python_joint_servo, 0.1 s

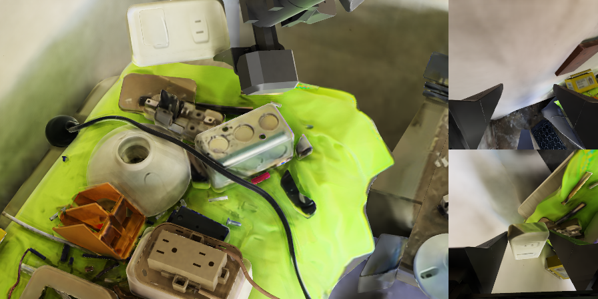R joints 1 108 73 -17 -12 119, 480 -352 87, 60 23 -77, -76 46 -45, 66. L joints 1 69 74 -45 -1 1, 347 405 292, 78 2 -62, 1 -100 -2, 86. Camera 9 51 806, 40 -35 -84, -68 -74 -2
right.servo_j([0.020, 1.881, 1.272, -0.302, -0.217, 2.079])
right.gripper.move(0.066)
left.servo_j([0.009, 1.196, 1.296, -0.777, -0.010, 0.016])
left.gripper.move(0.086)

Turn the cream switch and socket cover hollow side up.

right.servo_j([0.019, 1.819, 1.160, -0.085, -0.223, 1.631])
right.gripper.move(0.064)
